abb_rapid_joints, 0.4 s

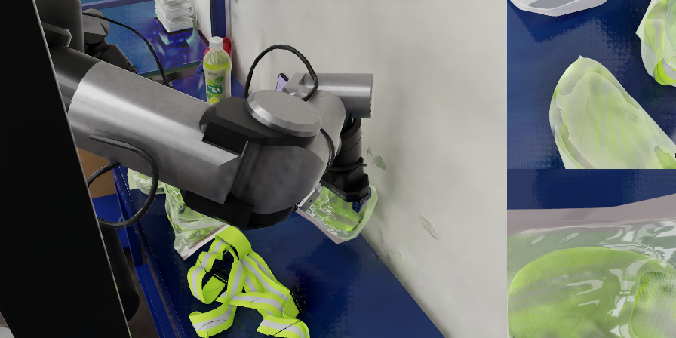R joints -66 -54 69 -86 113 -64 -54, 473 -177 96, 24 6 -97, -27 96 -1, 62. L joints 21 47 -22 -143 -146 -53 -77, 225 121 95, 43 -49 -76, -77 -64 -1, 100. Camera 37 -740 789, 31 68 -66, 91 -41 0
T_ROB_R: MoveAbsJ [-66.4,-53.8,69.2,-86.3,113.1,-64.2,-53.6], vmax, fine, tool0;
T_ROB_R: g_MoveTo 62.5;
T_ROB_L: MoveAbsJ [20.8,46.7,-22.3,-142.7,-145.6,-53.0,-76.8], vmax, fine, tool0;
T_ROB_L: g_MoveTo 100.0;

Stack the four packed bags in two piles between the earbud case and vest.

T_ROB_R: g_MoveTo 21.7;
T_ROB_L: MoveAbsJ [25.7,44.3,-1.8,-139.2,-125.0,-62.8,-59.3], vmax, fine, tool0;
T_ROB_L: g_MoveTo 100.8;
